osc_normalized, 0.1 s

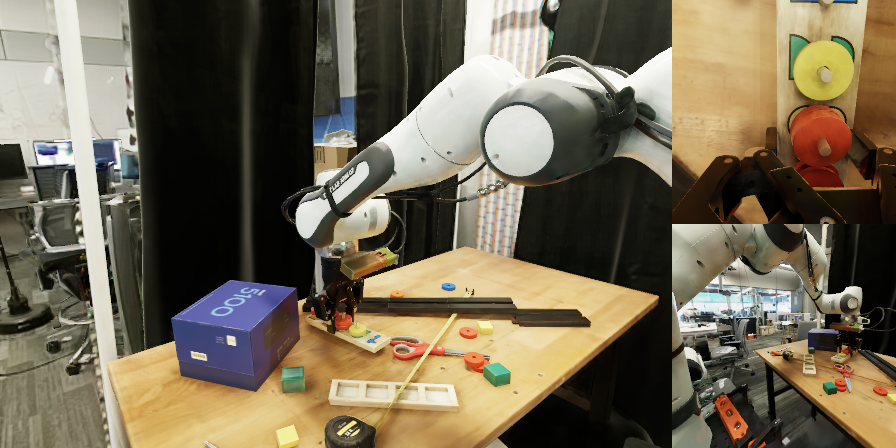R 721 -72 26, -2 -1 -100, -1 100 -1, 51. Camera 135 492 462, 70 -67 -24, -70 -72 -3

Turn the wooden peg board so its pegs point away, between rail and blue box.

[0.000, 0.000, 0.000, 0.005, 0.004, 0.001, 0.73]
